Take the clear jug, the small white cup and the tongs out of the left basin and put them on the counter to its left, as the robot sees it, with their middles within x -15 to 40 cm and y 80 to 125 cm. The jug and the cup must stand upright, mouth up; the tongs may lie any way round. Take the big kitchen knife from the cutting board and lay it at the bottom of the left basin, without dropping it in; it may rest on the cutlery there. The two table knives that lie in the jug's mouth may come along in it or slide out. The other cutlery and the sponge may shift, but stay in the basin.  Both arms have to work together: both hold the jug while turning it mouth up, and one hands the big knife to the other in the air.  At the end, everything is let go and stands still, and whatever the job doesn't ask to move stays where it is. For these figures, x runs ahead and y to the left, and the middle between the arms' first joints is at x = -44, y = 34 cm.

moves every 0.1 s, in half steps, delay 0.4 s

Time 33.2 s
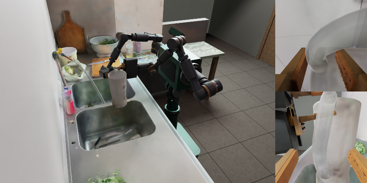C535 R464681567546476415412500452051e473645663 L465664554416487447495599485027e567616561

L488476445504488506490e487494476
L479460388509476510490e474486448
L478454332515464512490e460484422
L486462276517452512490e451488395
L505482229516442510490e443496375
L531512197513434505490e440510359
L566544190509432499490e444526354
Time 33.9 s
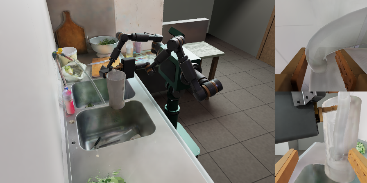C535 R463681567546476415412500452051e473645663 L462657537425485436491599488027e563614552

L602574196506430494490e450542350
L635594211504428489490e456556350
L656602246500432483490e468566359
L659598296497442480490e479568375
L648584343497452480490e490562399
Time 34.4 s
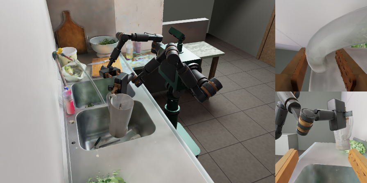C535 R463681567546476415412500452051e473645663 L471658461473490404490599492027e550617519

L619562394497464484490e497548427
L572536441500480489490e500530458
L525514479499494496490e502510484
L506502496
hold
